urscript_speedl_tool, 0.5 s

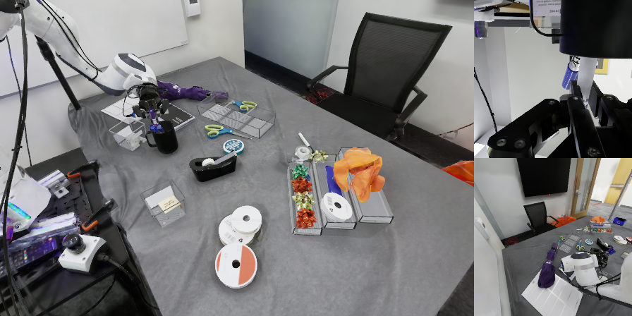R -316 484 741, 34 9 -94, 94 0 34, 14. Camera 632, -4 68 73, 100 6 0

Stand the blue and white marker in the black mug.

speedl(in_tool([-0.001, 0.000, 0.000, 0.00, -0.01, 0.00]), a=5)
rq_move(171)
